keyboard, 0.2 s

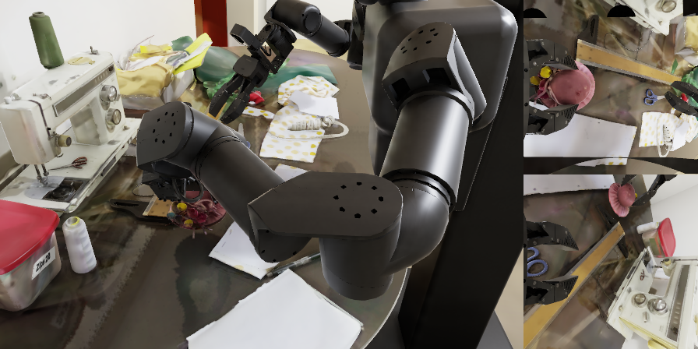R -109 490 1034, -57 69 -44, -61 0 79, 50. L -126 517 704, 2 81 59, 100 0 -3, 64. Camera 612, 0 55 84, 100 -1 0

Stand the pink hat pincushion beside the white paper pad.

R> d6 f5 s29 q4 l1 x1 L> a3 s23 x41
